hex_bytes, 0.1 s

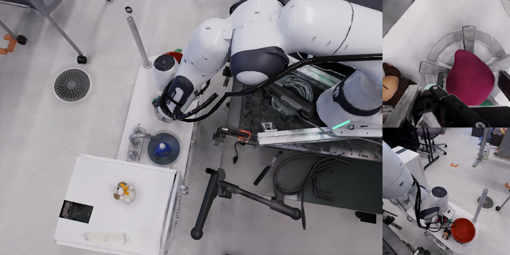R -98 1174 425, -3 100 -8, -81 -7 -59, 71. Camera 1221, 0 96 27, 100 0 0

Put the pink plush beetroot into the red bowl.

800800800800800800A83
